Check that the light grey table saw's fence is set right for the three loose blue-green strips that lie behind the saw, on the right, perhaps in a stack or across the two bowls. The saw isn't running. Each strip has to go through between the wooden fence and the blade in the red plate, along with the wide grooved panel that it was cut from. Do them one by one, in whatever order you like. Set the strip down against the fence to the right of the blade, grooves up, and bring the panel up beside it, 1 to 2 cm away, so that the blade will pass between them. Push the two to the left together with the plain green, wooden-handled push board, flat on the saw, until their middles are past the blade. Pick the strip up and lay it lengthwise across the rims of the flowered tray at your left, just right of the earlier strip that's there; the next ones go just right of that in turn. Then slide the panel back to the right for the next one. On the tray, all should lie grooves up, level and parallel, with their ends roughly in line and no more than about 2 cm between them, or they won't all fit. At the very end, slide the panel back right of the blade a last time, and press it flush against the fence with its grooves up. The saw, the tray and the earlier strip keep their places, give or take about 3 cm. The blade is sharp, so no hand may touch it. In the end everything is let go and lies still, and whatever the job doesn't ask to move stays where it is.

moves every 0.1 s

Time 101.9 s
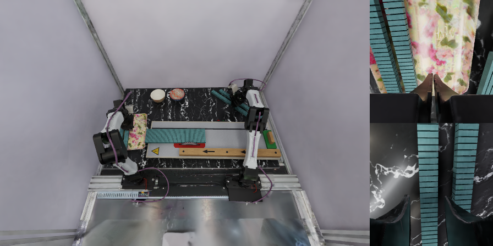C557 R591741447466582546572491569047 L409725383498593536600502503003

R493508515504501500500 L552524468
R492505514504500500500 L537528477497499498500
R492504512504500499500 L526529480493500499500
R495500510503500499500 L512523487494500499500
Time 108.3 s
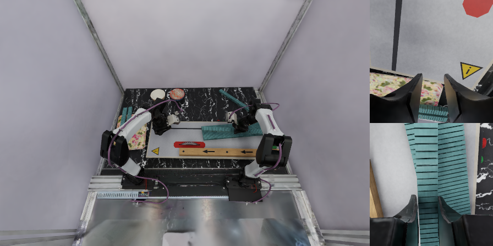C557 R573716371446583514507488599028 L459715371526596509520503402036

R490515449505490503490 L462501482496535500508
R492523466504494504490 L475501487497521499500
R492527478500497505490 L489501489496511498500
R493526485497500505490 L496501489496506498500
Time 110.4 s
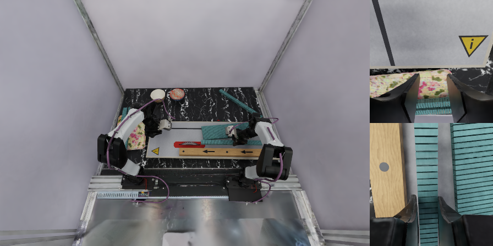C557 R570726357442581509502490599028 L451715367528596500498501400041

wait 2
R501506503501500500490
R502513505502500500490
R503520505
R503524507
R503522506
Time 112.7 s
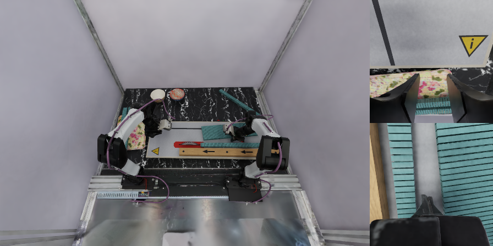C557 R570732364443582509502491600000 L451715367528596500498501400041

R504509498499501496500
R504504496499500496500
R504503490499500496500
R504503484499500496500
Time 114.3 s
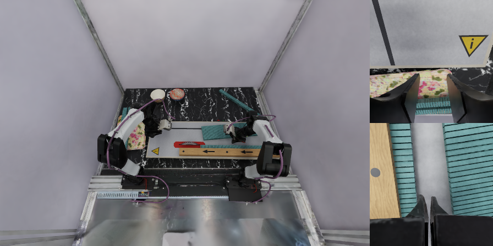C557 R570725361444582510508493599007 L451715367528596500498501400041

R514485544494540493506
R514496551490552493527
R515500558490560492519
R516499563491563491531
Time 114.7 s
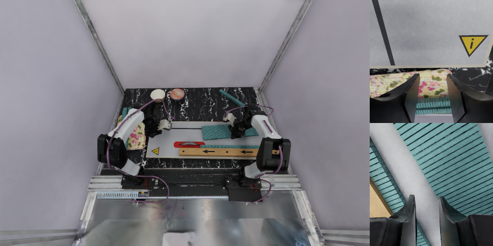C557 R571724371455587520546504589034 L451715367528596500498501400041

R517498563492564491518
R517499559491564490531
R517500555490565490519
R516500554491563489531
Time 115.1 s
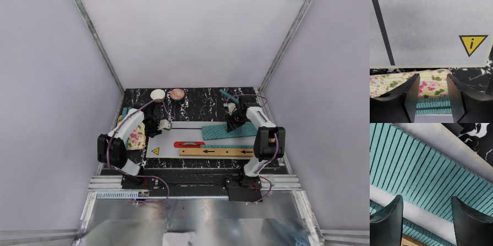C557 R573725385475593526586509551069 L451715367528596500498501400041

R515499555492562489519
R514499555495553490526
R512500555499546491514
R510511542502531492512
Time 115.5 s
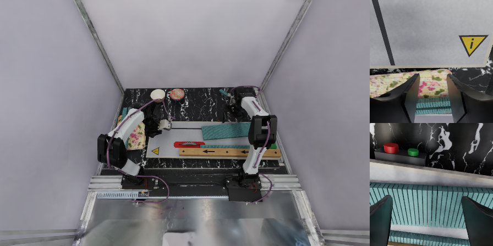C557 R575726398491596525599506512097 L451715367528596500498501400041

R508521530504519493500
R507522515503509494500
R506519510504504495500
R506515508503503495500
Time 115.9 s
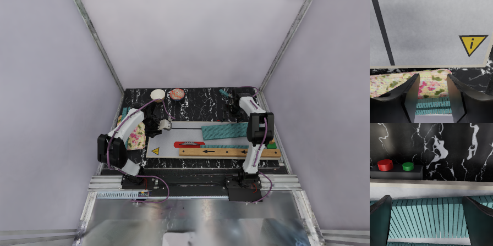C557 R575732401496597524600505500099 L451715367528596500498501400041

R506510509504503495500
R506505512505503495500
R506504512504503495500
R506504511504503495500
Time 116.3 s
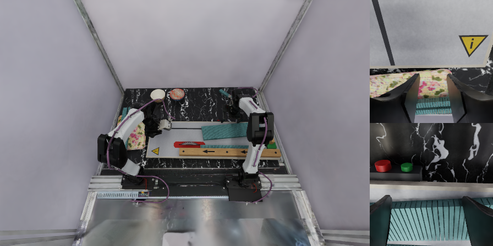C557 R575733401496597524600504500099 L451715367528596500498501400041

R506503511504503495500
R506503510503502495500
R504503507502502496500
R503503504
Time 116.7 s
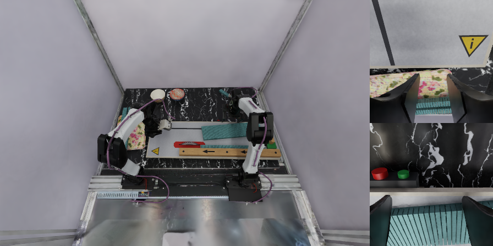C557 R576733403499596527600501498099 L451715367528596500498501400041

R501501502
hold
hold
hold
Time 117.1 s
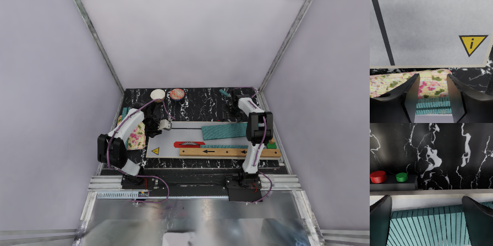C557 R577734404501596527600500497099 L451715367528596500498501400041

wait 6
R499497496501499501500
R499496493502500501500
R499496487
R498493484
R498493481
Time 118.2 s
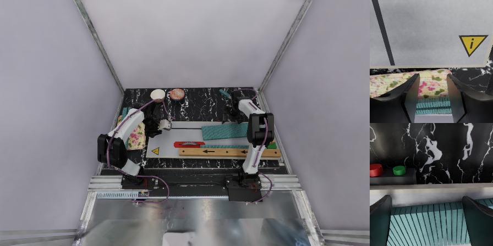C557 R577735400501596526600500497099 L451715367528596500498501400041

R498493482
R498493483
R498493483
R498494484
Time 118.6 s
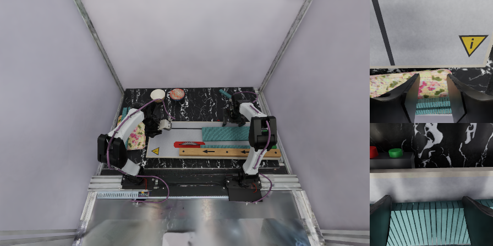C557 R576734393501596526600500497099 L451715367528596500498501400041

R498494485
R498496487501500501500
R498498488
R498498492
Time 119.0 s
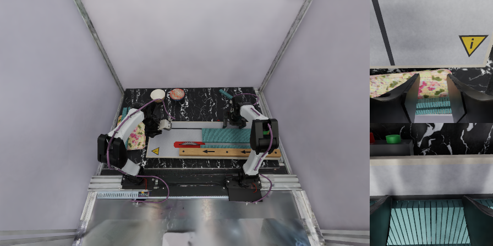C557 R576734389501596526600500497099 L451715367528596500498501400041

R499498494
R499496498
R499496499
R499496499
R499496499
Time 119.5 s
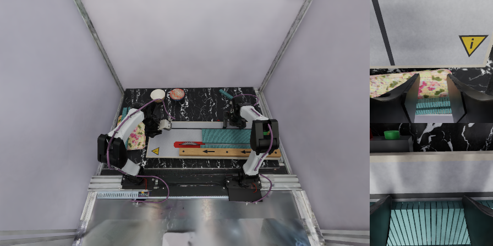C557 R576735389501597526600500497099 L451715367528596500498501400041

R499496499
R499497499
hold
hold
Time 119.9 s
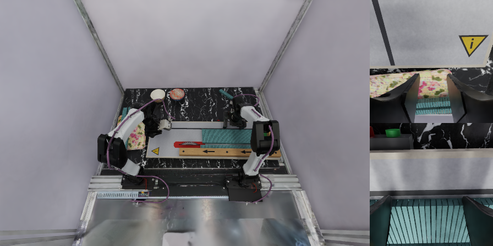C557 R576734388501596527600500497099 L451715367528596500498501400041

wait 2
R500495511504500500500
R501490521508499500500
R501485519508499499500
R502480515506499499500
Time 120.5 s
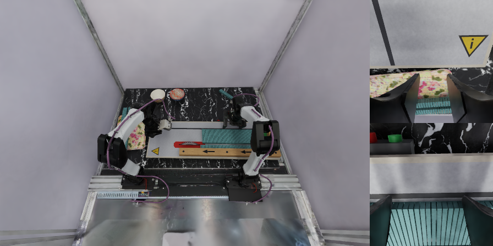C557 R576733390501595530600500497099 L451715367528596500498501400041

R502468509504498500500
R503456505502497500500
R510456499501496500500
R518464493500494500500
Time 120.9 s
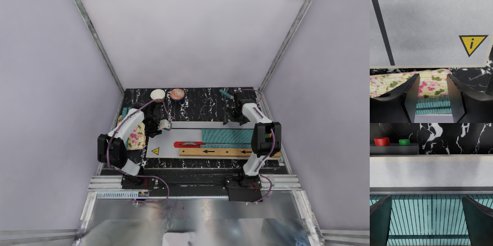C557 R576724392500594533600501499099 L451715367528596500498501400041

R534480480496493500492
R551490472493492499492
R566493469492493499486
R572494466491492499492
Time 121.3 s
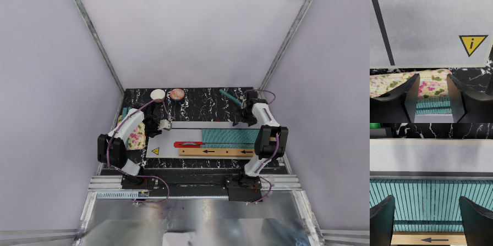C557 R591720385499596529600501499088 L451715367528596500498501400041

R574495462490492500487
R574494460490491501492
R573492463491492501487
R573493466492493501492
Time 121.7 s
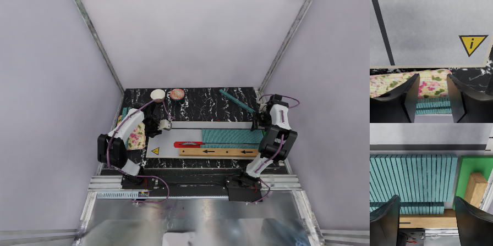C557 R616719374500598522600500498073 L451715367528596500498501400041

R565498474494495500490
R559500481496496499494
R541509490498496499489
R529518496499497499492
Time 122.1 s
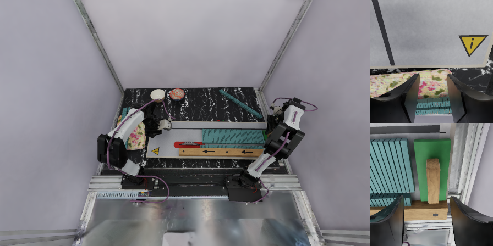C557 R632719369502598519600499497061 L451715367528596500498501400041

R515527500499497500487
R508534502500498500491
R502533498498499502489
R500527495498499502494
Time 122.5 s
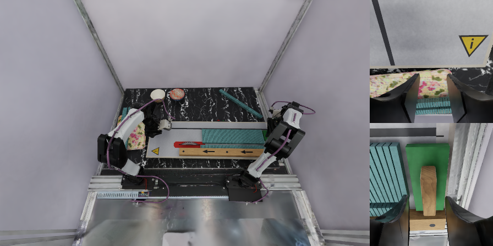C557 R633726368502598518600499498048 L451715367528596500498501400041

R502516497
R502510498
R503506499
R503505499
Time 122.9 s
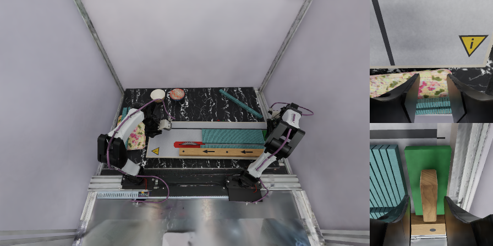C557 R633728368502598518600499498046 L451715367528596500498501400041

R502505498
R502505497
R502505497
R501505498
R501504498
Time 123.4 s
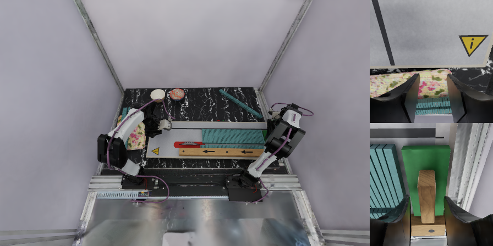C557 R634730368501598517600499498046 L451715367528596500498501400041

hold
hold
hold
hold
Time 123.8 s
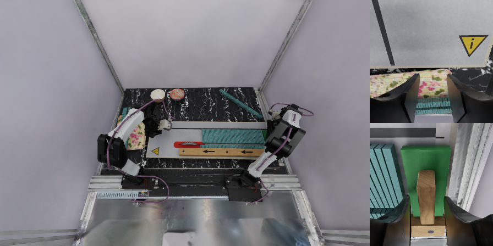C557 R634730367501598517600500499046 L451715367528596500498501400041

hold
R499499500499500501480
R499499500499500501480
R499499500499500500465
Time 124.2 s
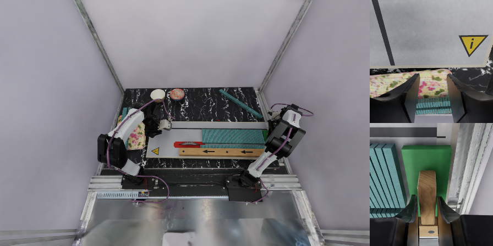C557 R634730367500599517600500499023 L451715367528596500498501400041

R500498501500500500479
R498495501501501500486
R494494500500502501487
R489493500500502503487
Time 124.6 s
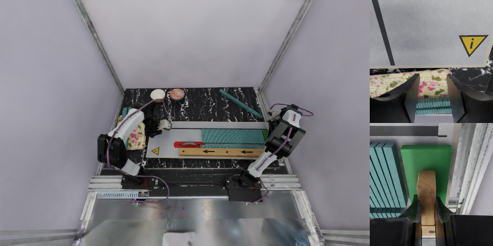C557 R633730367499599516600501499020 L451715367528596500498501400041

R483491500501503504490
R479491503502504503490
R473491505503505502490
R464492506503504500490
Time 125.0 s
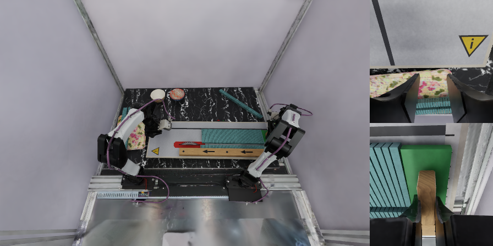C557 R630730367497599516600503496020 L451715367528596500498501400041

R458493504502504499490
R456493504503504499490
R457494504502504499490
R458495503502505499490
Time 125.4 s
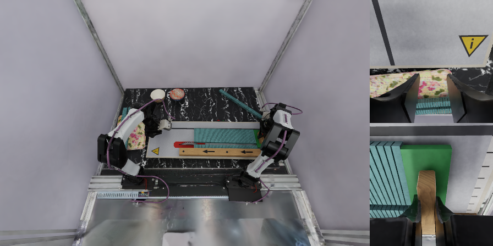C557 R616729368496599516600505497020 L451715367528596500498501400041

R458496503502505498490
R458497502502505498490
R459497502502505498490
R460497502502505498490
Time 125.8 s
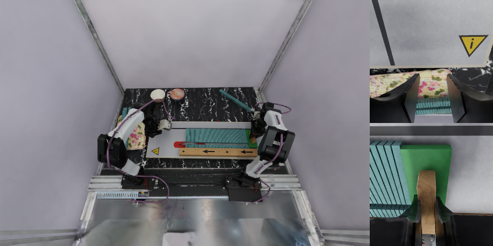C557 R603729368495599516600505497020 L451715367528596500498501400041

R461497502502506498490
R460497502503506498490
R460497502503506498490
R460498503503506498490
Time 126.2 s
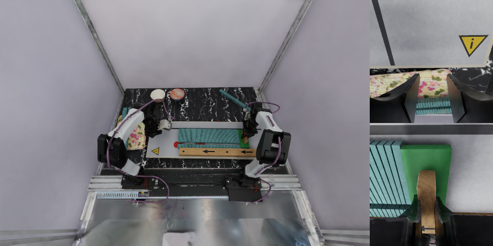C557 R590729368495599516600505497020 L451715367528596500498501400041

R461499503502506498490
R461499505502506498490
R461499506502506498490
R461499506503506498490
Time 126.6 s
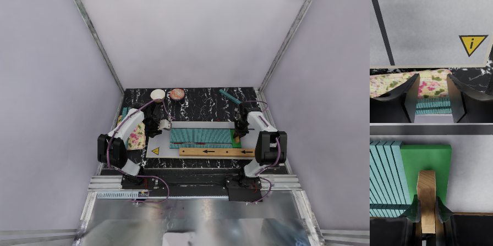C557 R579729369496599515600505497020 L451715367528596500498501400041

R461498506503506498490
R460498507503506499490
R460498507503506499490
R460498509503505499490
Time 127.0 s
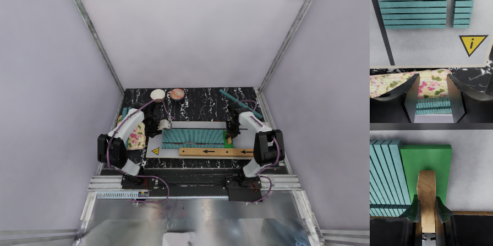C557 R566730367497599514600504497020 L451715367528596500498501400041

R459496510504505499490
R457496510504505499490
R457496509503505500490
R457496509503505500490
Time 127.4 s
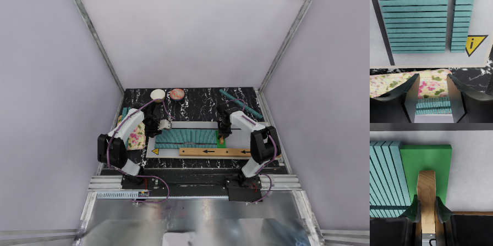C557 R554730368498599514600503497020 L451715367528596500498501400041

R458496508503505500490
R458495507503504499490
R457495507503503500490
R461495507503502500490
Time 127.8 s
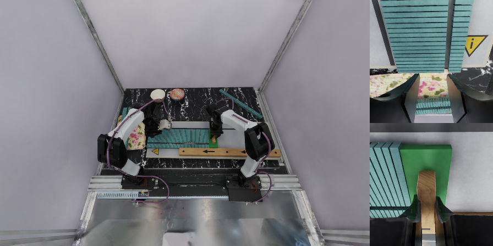C557 R541730369498599513600503498020 L451715367528596500498501400041

R467495508504502501490
R482494505504501501490
R494492502503500500490
R507491501503499498490
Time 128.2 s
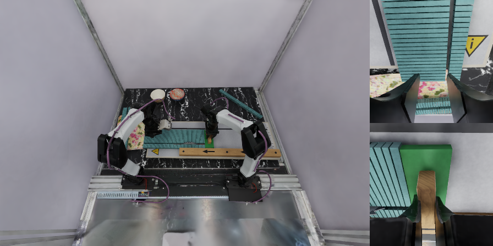C557 R536730369497599514600503499020 L451715367528596500498501400041

R515489499502497497490
R532484499502495496490 L501501501
R547479500503493496490 L502501502501499500500
R569480503505493498490 L507502502502497500500
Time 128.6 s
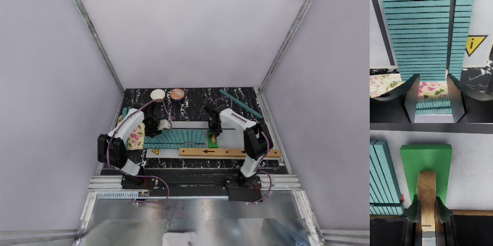C557 R544727370498599513600502502020 L451715367528596500498501400041

R582486502507493499490 L512503501502495500500
R591494496505492498490 L528511496502493500500
R592497494504491498490 L542516492502492499500
R591498496503490498490 L557521484502493499500
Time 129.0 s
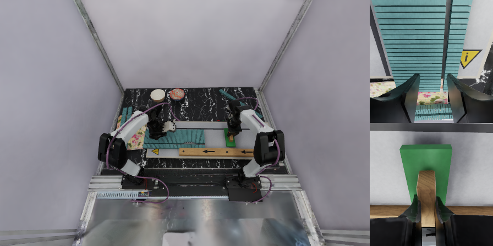C557 R573725369499599515600501500020 L458719364527596500500499400041

R591499498502490498490 L566522480502494498500
R591499496502490498490 L563520480502495498500
R590500494501491498490 L557520481502497498500
R589499496501492499490 L539512487502498499500
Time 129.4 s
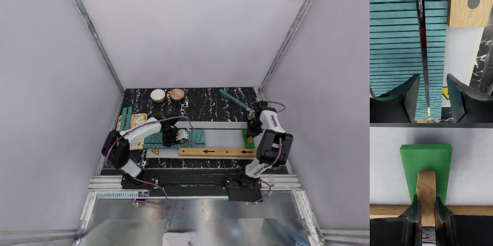C557 R602726366498599514600502499020 L477725355526596498497498400041

R590496500502493498490 L526505491502500499500
R584497504504495497490 L514501498
R576500505505496496490 L508499502
R551503503503498497490 L506499505502499498500
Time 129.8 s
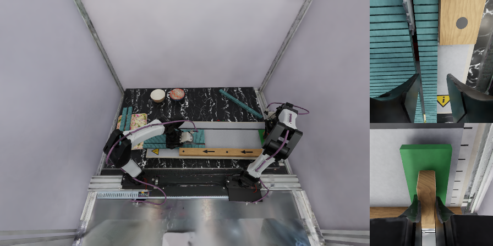C557 R628728366499599515600502497020 L480726353526597497497498400041

R533503502502499498490 L506499504
R516500503502499498490 L506499504
R509496505503499498490 L506499504
R505494508504498498490 L505499504
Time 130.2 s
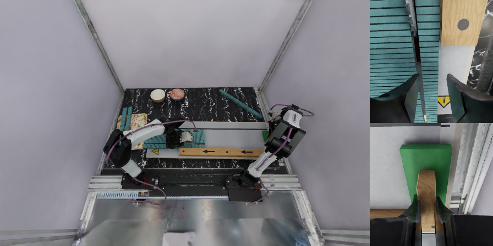C557 R632730365498599514600502497020 L480726354527596498497499400041

R505494508504499497490 L504499503
R505494507503499497490 L503499502
R506494507503499497490 L502499501
R505494506503499497490
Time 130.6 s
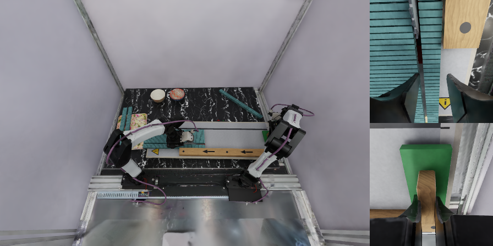C557 R633729365498599515600502498020 L481727354528596499498499400041

R504494505502500498490
R503496503
R501497502
hold
